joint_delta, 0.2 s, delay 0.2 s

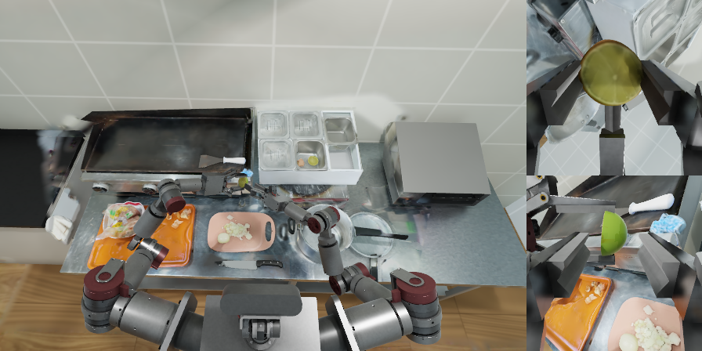R joints 136 -105 -89 -86 17 66 15, 517 53 365, 65 67 -37, 43 -72 -55, 42. L joints 33 81 -65 -89 -45 75 -113, 549 96 349, 43 -71 -56, 64 -20 74, 47. Camera -109 -4 1399, 55 1 -83, 3 -100 1

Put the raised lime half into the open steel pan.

R553506466631507407519501 L507499498498501494505494
